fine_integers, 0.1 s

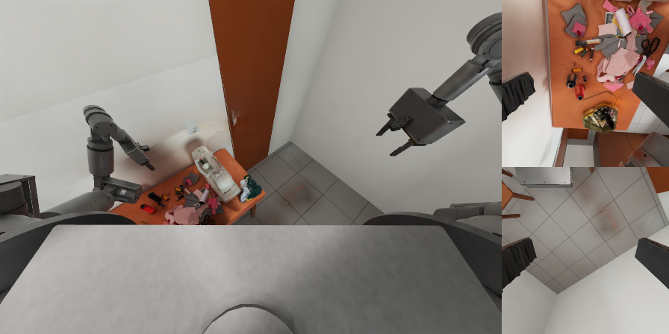R 427 -526 633, -1 -1 -100, 100 0 -1, 96. L 474 541 423, -1 1 -100, -70 -71 0, 96. Base. Camera 62 -1 1038, 53 0 -85, 0 -100 0
42729,-52621,63318,-22132,-22240,224,9600,47370,54085,42331,-29037,11952,215,9595,0,0,0

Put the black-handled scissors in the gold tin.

42722,-52624,63329,-22129,-22242,229,9600,46299,52641,40504,-28998,12030,163,5486,0,0,0
